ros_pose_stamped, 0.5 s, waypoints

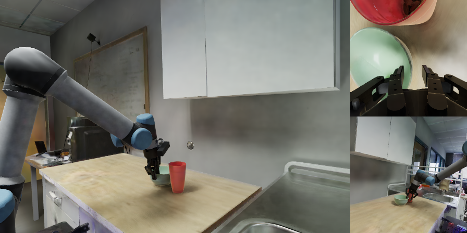R 604 23 74, 29 12 -95, -88 -35 -31, 32. Camera -48 -690 386, 75 66 -4, 66 -75 -2
pose: {position: {x: 0.6040, y: 0.0231, z: 0.0745}, orientation: {x: -0.817, y: 0.554, z: -0.088, w: 0.131}}
gripper: {position: 0.0317}

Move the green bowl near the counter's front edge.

pose: {position: {x: 0.6106, y: 0.0258, z: 0.0534}, orientation: {x: -0.817, y: 0.555, z: -0.088, w: 0.130}}
